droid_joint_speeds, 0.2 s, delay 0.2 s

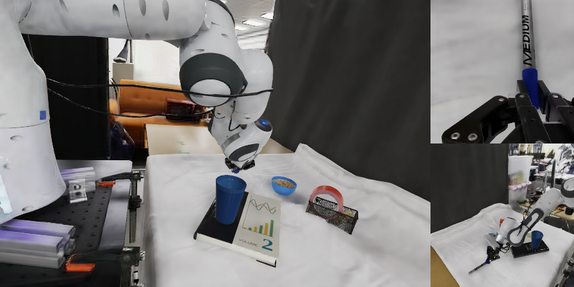R joints -11 86 44 -84 -30 167 119, 623 407 19, 10 61 -79, 99 -17 0, 18. Camera 207 -447 429, 32 90 -30, 95 -29 14

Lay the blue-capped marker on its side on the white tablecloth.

[-0.01, 0.03, 0.01, 0.02, -0.01, 0.01, -0.03, 0.35]
